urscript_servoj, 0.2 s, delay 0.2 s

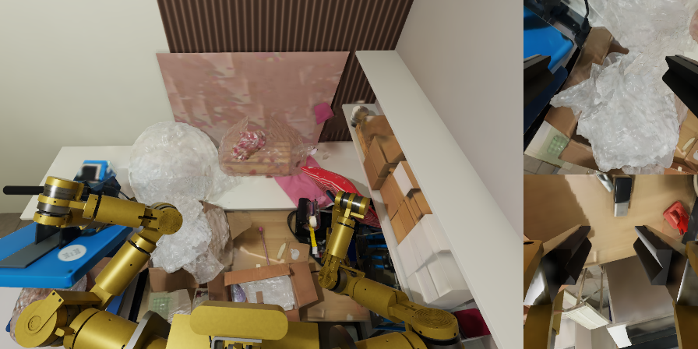R joints -52 105 120 -94 -53 136 -22, 339 -324 130, -36 -10 -93, -13 -98 16, 40. L joints -16 106 46 113 -89 122 41, 398 477 414, 54 3 -84, 53 -79 31, 91. Camera -102 -38 1292, 63 4 -77, 6 -100 1
servoj([-0.9049, 1.8334, 2.0962, -1.6453, -0.9289, 2.3661, -0.3848]) # right
rq_move(142) # right
servoj([-0.2705, 1.8548, 0.7950, 1.9803, -1.5604, 2.1333, 0.7181]) # left
rq_move(0) # left

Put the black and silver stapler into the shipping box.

servoj([-1.1428, 1.8491, 2.1596, -1.9975, -0.7947, 2.3316, -0.5087]) # right
rq_move(145) # right
